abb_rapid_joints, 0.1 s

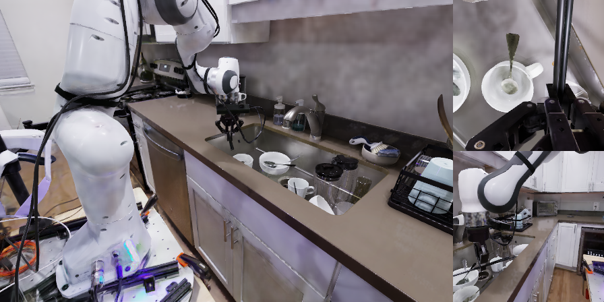R joints 8 22 16 -116 -10 138 -27, 547 240 45, -1 0 -100, -85 53 0, 12. Camera -20 -506 458, 53 72 -46, 80 -60 -2
MoveAbsJ [7.8,22.4,16.4,-116.4,-10.2,137.6,-26.5], vmax, fine, tool0;
g_MoveTo 11.9;

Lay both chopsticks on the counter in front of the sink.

MoveAbsJ [3.8,12.4,20.4,-130.4,-8.3,142.5,-41.8], vmax, fine, tool0;
g_MoveTo 0.1;
